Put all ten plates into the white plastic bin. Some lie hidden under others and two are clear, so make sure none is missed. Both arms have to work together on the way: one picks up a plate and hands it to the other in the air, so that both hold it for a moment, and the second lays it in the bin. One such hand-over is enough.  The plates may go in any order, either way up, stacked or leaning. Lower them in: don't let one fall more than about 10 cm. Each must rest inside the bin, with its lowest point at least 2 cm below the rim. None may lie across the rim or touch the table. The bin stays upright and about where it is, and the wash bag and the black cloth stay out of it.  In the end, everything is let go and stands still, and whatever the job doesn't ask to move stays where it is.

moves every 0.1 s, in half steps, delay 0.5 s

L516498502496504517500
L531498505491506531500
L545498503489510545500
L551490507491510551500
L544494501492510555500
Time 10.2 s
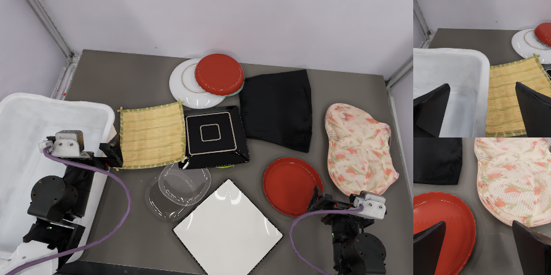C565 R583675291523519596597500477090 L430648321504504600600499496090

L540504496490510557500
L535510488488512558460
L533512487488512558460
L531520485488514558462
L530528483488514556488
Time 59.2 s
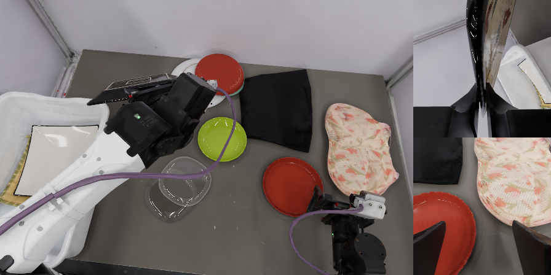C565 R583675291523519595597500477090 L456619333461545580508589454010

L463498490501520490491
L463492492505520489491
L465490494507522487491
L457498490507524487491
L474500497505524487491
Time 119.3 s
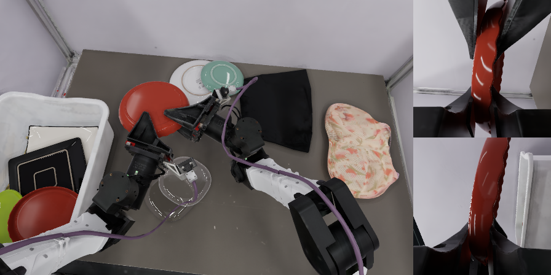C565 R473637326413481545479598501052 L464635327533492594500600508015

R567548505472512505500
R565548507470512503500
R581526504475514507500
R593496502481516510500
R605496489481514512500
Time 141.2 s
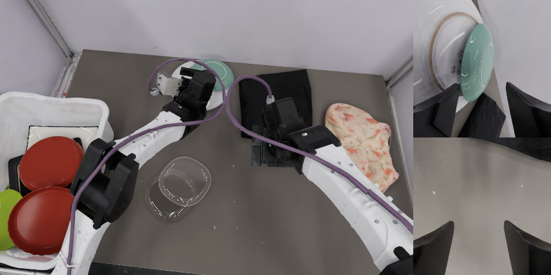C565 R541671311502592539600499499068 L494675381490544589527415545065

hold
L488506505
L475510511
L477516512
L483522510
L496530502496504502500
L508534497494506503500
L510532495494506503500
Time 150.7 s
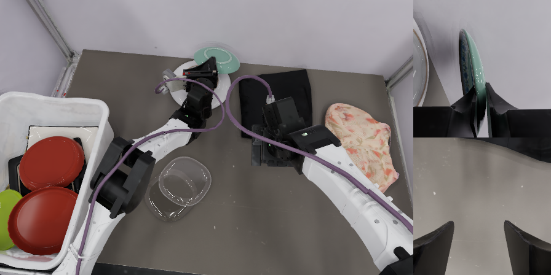C565 R541671311502592539600499499068 L501665392494506600504400506010

L502510500
L502510500
L502508500
L500506502
L500504502
L500504502
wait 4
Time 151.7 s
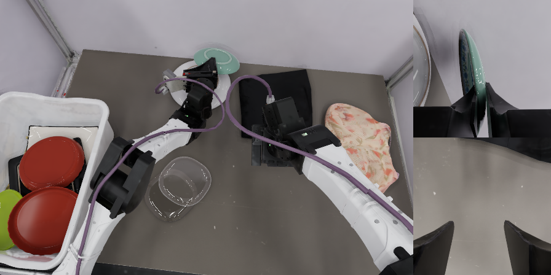C565 R541671311502592539600499499068 L501665392494506600504400507010

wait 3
L500506500
L500508500
L500508500
L500508500
L489494475496496502491
L477478452492490503491
L470470441490486505491
L459426434496484500491
L459382432504484498491
L452376425504484498491
L460398442504486498491
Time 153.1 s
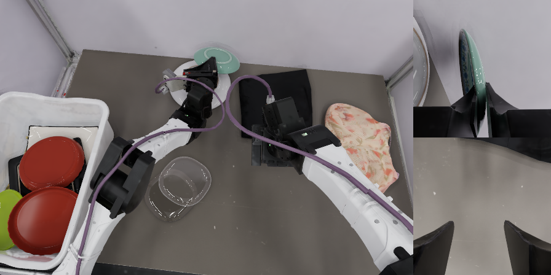C565 R541671311502592539600499499068 L500667391494508600505400508010

L452422445500486500491
L444448443496488502491
L433464433490488505491
L442460444492490503491
L435444450496490500491
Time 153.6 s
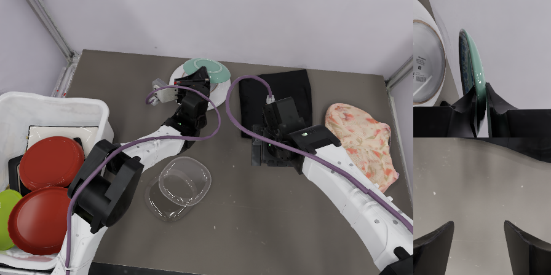C565 R541671311502592539600499499068 L492661380486513598508401515010

L427440451498490500491
L414450443494490503491
L423460454496490504491
L421462456496490504491
L423466454496492504491
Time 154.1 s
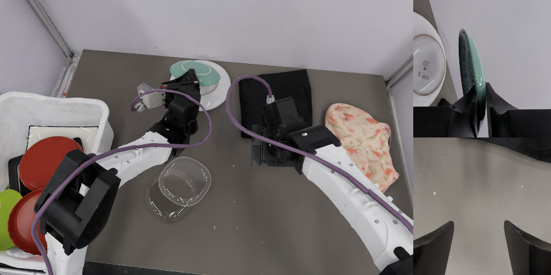C565 R541671311502592539600499499068 L485653372481516597508402518010

L414474445492492505491
L425474453494492505491
L427468453494494503491
L428472449494496505491
L420482442490496505491
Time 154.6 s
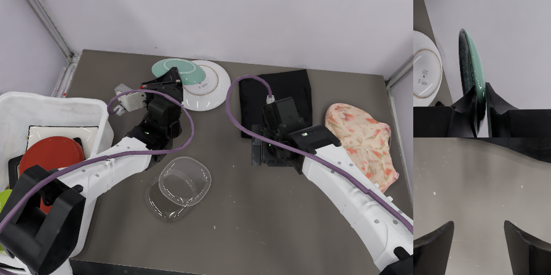C565 R541671311502592539600499499068 L472645364477517596507402519010

L433488451492498505491
L435484450492498505491
L436490446492500505491
L427496437489500507491
L438496446491500507491
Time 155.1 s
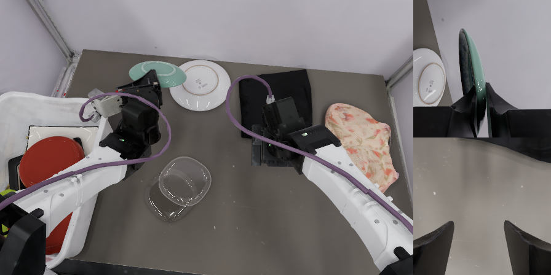C565 R541671311502592539600499499068 L458638357471519594507403521010

L438494444493498507491
L442500442491500507491
L431508435487500509491
L440508444489500509491
L440506444491498507491
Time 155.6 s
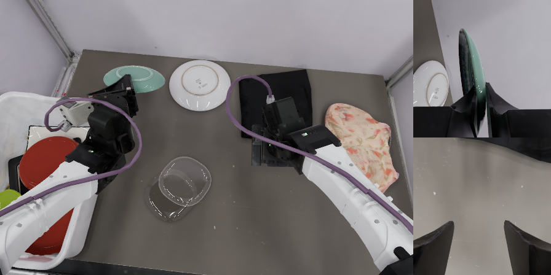C565 R541671311502592539600499498068 L446633350468519593506403522010

L444512441489500507491
L435520434487500507491
L444520443487500507491
L444524443489500507491
L446532445487500507491
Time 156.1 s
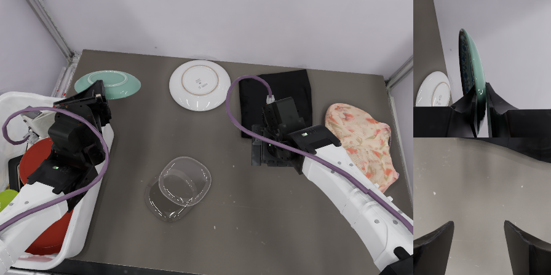C565 R541671311502592539600499499068 L433628342464519591505403522010

L435544438483500506491
L446540449484500506491
L451550457484500506491
L454568465482502504491
L446588465478500504491
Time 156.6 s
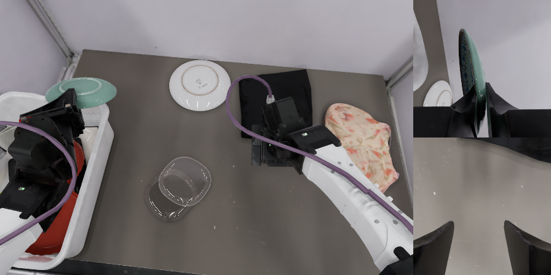C565 R541671311502592539600499498068 L421625333460519590505403523010

L455574472482500504491
L464572484486502501491
L469574495488504501491
L462588504488502499491
L470574503490502501491
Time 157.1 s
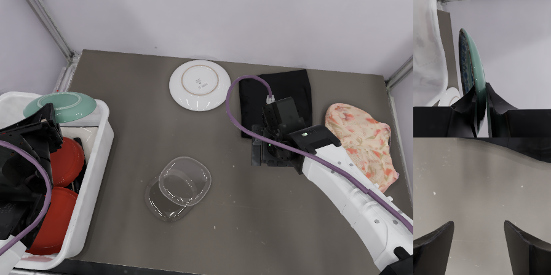C565 R541671311502592539600499498068 L408629325456524587505404528010

L486572503494504503491
L500566502502508504491
L503574494488508505540
L504588483470506505540
R471498511 L502574478463506508540
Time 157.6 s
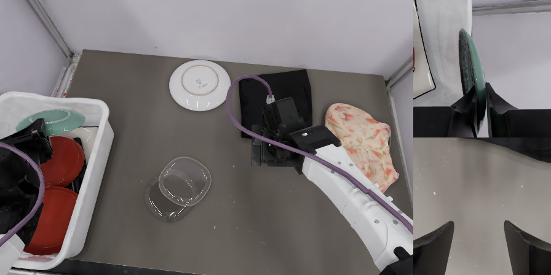C565 R541671311502592539600499498068 L397642323452532582502407538010

R444498522502502500500 L501576472457504509515
R419496531 L501582468452504507511
R434510523 L499564474462502506505
R439526514493504495500 L498548476461502508500
R443530514493508493500 L496534480459500508500
